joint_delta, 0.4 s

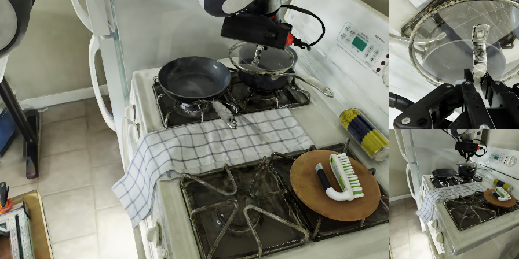R joints 16 24 -5 -89 23 138 -41, 761 199 195, 37 31 -87, -62 78 1, 16. Camera 273 -395 603, 32 65 -69, 90 -44 0

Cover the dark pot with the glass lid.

R542642473692450490653484
